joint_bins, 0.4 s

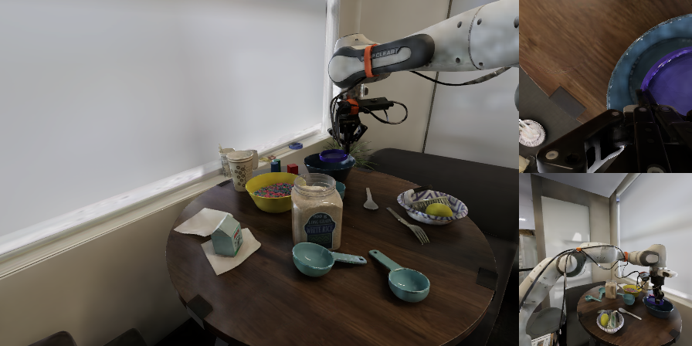R joints 4 37 -25 -64 12 97 24, 705 -161 101, -2 -2 -100, 66 75 -3, 2. Camera 293 622 393, 68 -62 -38, -70 -71 -8

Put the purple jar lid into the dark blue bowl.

130 133 128 120 130 140 137 1
